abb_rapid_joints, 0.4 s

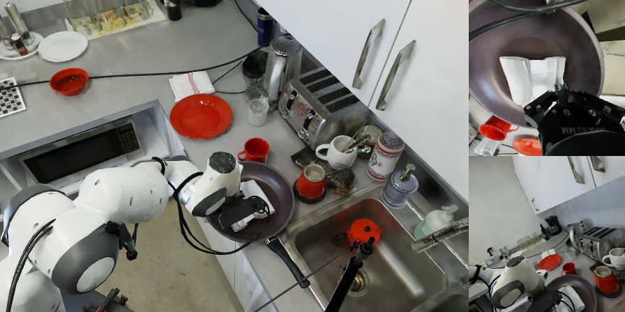R joints -13 14 -2 -126 8 147 -75, 565 -145 39, 14 4 -99, -80 59 -9, 9. Camera 34 -424 1111, 55 26 -79, 43 -90 0
MoveAbsJ [-13.1,13.8,-2.4,-126.3,8.2,146.7,-75.4], vmax, fine, tool0;
g_MoveTo 8.6;

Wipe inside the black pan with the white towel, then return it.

MoveAbsJ [-13.5,14.1,-1.9,-126.8,10.3,148.9,-76.8], vmax, fine, tool0;
g_MoveTo 0.3;
